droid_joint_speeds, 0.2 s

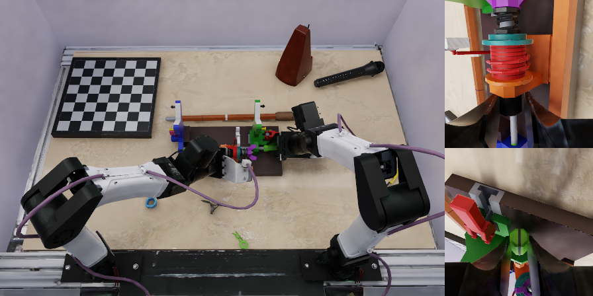R joints 15 93 48 -20 -8 104, 329 -152 38, 36 25 -90, -93 0 -37, 18. L joints -52 92 45 9 -7 55, 296 8 74, 57 -54 -62, -73 1 -68, 25. Camera -165 -13 957, 48 1 -88, 0 -100 -1

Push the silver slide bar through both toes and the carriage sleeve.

[0.00, 0.00, 0.00, 0.00, 0.00, 0.00, 0.96, 0.00, 0.00, 0.00, 0.00, 0.00, 0.00, 0.85]
